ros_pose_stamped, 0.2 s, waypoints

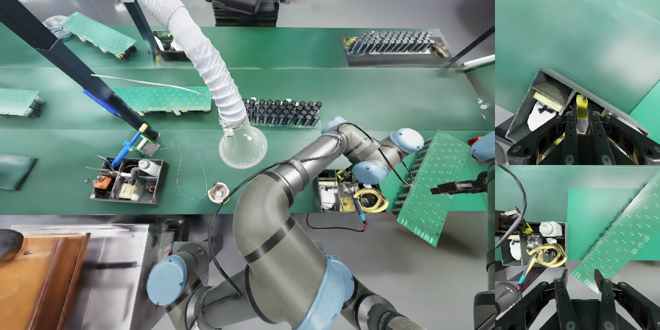R 256 -676 243, 0 0 -100, -1 -100 0, 56. L 368 -448 84, -1 0 -100, 51 -86 -1, 22. Camera 163 10 789, 33 -1 -94, -1 -100 1
right_pose: {position: {x: 0.2559, y: -0.6764, z: 0.2433}, orientation: {x: -1.000, y: 0.004, z: 0.000, w: 0.001}}
right_gripper: {position: 0.0564}
left_pose: {position: {x: 0.3683, y: -0.4484, z: 0.0835}, orientation: {x: -0.965, y: -0.262, z: 0.002, w: 0.003}}
left_gripper: {position: 0.0215}

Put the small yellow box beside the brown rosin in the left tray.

right_gripper: {position: 0.0562}
left_pose: {position: {x: 0.3683, y: -0.4484, z: 0.1065}, orientation: {x: -0.965, y: -0.263, z: 0.002, w: 0.001}}
left_gripper: {position: 0.0095}
